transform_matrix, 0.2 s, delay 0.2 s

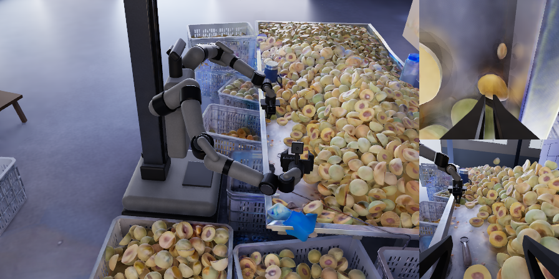R 566 -298 600, 14 99 3, 99 -15 9, 76. L 477 262 425, 0 0 -100, -100 -5 0, 8. Base. Camera 352 -1500 1461, -9 82 -56, 99 11 0
right matrix: -0.091 0.986 0.143 0.566 -0.019 -0.145 0.989 -0.298 0.996 0.087 0.032 0.600; gripper: 0.076
left matrix: 0.055 -0.998 0.001 0.477 -0.998 -0.055 0.002 0.262 -0.002 -0.001 -1.000 0.425; gripper: 0.008
base: 0.000 0.000 0.000

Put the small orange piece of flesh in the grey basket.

right matrix: -0.092 0.985 0.144 0.566 -0.019 -0.146 0.989 -0.298 0.996 0.089 0.032 0.600
left matrix: 0.054 -0.999 0.004 0.477 -0.999 -0.054 0.001 0.262 -0.001 -0.004 -1.000 0.423
